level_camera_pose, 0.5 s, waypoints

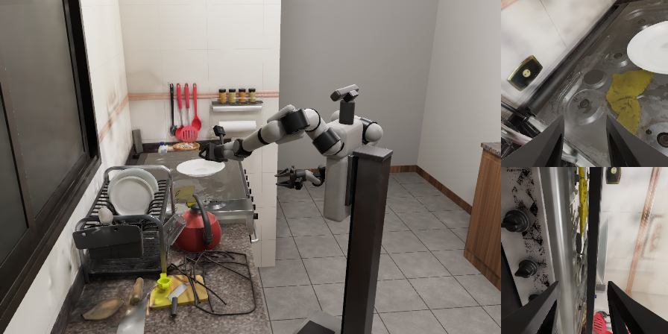R 129 796 2004, -99 15 -5, -14 -99 -2, 40. L -193 598 1785, -73 33 61, 69 35 64, 35. Base. Camera 870, 0 34 94, 100 0 0
R532699751401515495486401498040 L452649696427533561569535564035 B500500500

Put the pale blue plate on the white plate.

R532699751401515495485401497040 L448645687425529559565518574036 B500500501
